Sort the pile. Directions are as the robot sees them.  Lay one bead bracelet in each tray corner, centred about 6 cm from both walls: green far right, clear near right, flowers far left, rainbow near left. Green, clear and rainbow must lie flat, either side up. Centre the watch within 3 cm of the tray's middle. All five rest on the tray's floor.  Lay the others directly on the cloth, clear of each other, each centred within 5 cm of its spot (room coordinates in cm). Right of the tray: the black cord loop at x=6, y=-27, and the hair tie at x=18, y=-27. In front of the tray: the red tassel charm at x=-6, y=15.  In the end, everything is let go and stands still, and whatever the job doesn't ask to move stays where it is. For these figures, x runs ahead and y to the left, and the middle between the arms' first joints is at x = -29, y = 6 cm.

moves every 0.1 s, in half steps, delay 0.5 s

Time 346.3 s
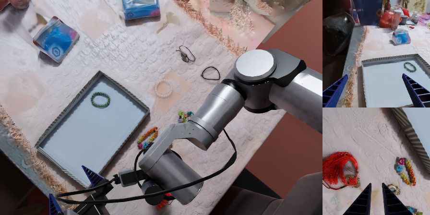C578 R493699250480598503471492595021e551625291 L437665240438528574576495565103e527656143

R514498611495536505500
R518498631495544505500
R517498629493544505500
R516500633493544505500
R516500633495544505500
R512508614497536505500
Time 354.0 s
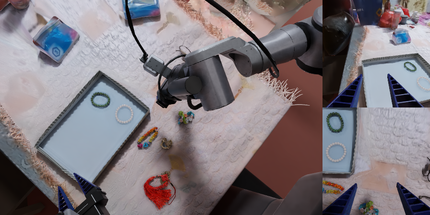C578 R504686310464590525556499583077e587618311 L438666240438529573576496565048e522655138

R518496507
R505498503
hold
hold
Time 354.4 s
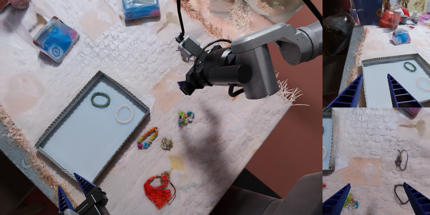C578 R521681320460585534564500577099e608610313 L437666240438528573576495565048e521654138

L503504505500502498500e494500499
L514516528497508496500e484504511
L529532555492516491500e472510524
L549546582489524488500e459512539
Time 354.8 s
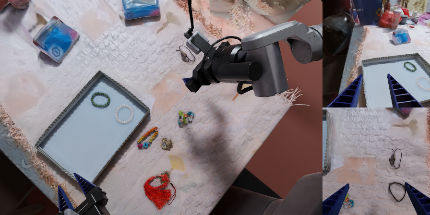C578 R524680321460585535565500576103e612609312 L438666240438529573576496565048e520654137

L567552601486532489500e449512551
L588562613479540488500e439510563
L605562618475548489500e431506575
L620564613470556494500e426498582
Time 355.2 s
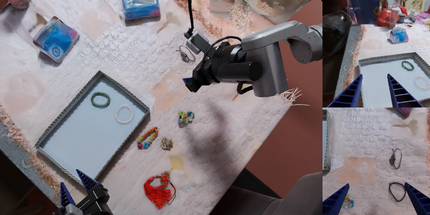C578 R524680321460585535565500576103e612609312 L440668244442531575578495562048e517654138

L627562595467560498500e428488588
L628562572462564503500e429478594
L615560547459564510500e431468595
L598556521458564514500e435458596
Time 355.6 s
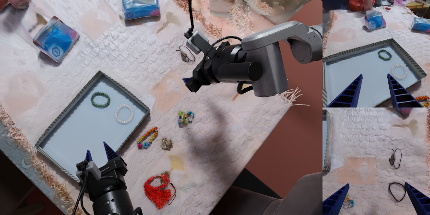C578 R524680321460584535565500576103e612609312 L458681268471547583593494537048e505656152

L573550498455560519500e441448593
L540542478456556523500e448442590
L512532467458550525500e459438580
L488522458458544525500e465438572
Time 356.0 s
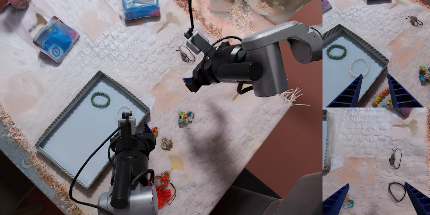C578 R524680321460584535565500576103e612609312 L482692283503566575600498498048e492653168

L471508459462536524500e474440564
L462498465469528520500e481446551
L466492470475522517500e485454540
L469492476480514514500e491464528
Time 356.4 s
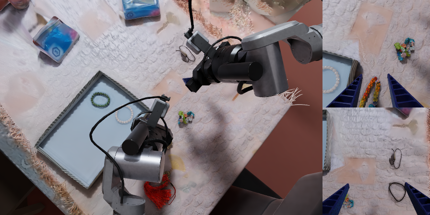C578 R524680321460584535565500576103e612609312 L497702282520587545589503455048e481643186

L477494484489506508500e495480515
L488498492495502503500e497492505
L493500495
hold
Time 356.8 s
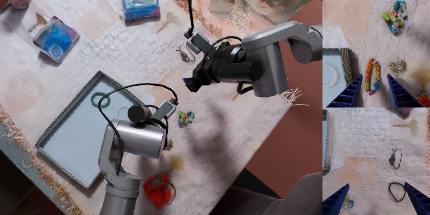C578 R524680321460584535565500576103e612609312 L492703274514597517574501433048e476632199

hold
hold
L496524499
L492548500
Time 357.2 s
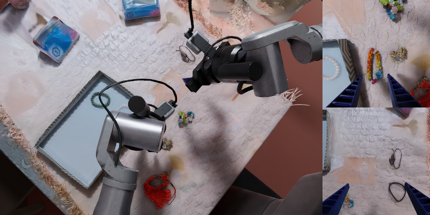C578 R524680321460584535565500576103e612609312 L489702271510599510571500429048e475628202

L495558497
L500554498
L502532500
L500516498
L498504500500500500460
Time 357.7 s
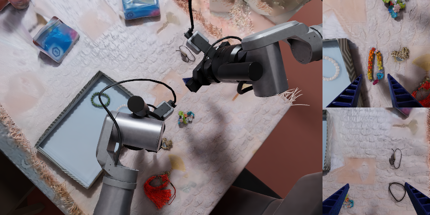C578 R524680321460584535565500576103e612609312 L488705271510599510570500429048e476628202

L500502500500500500460
L500502500500500500465
L502502500500500500472
L500502500500500500472
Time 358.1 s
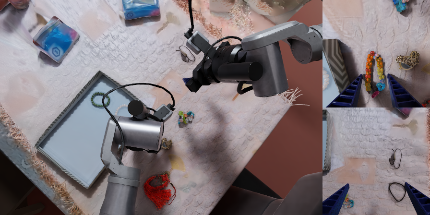C578 R524680321460584535565500576103e612609312 L488713271510599509571500429048e478631203

L500500500500500500472
L505482497
L509464494
L509446492e471478489
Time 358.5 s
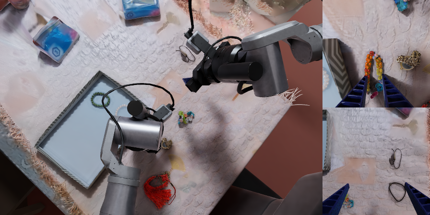C578 R524680321460584535565500576103e612609312 L488714271510599509571500429028e478631203

L509436494e470472492
L505450495
L505466497
L500482498
L498490502
